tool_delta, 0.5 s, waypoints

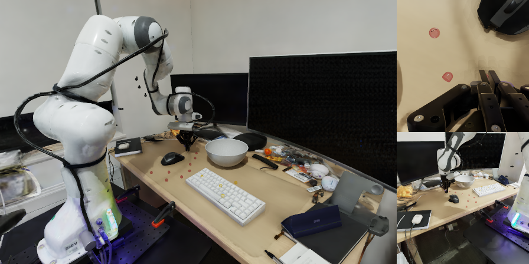R -77 476 1044, 1 100 -1, -94 1 35, 9. Camera 503, -1 34 94, 100 4 0

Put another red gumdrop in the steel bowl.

R523413386499500499491
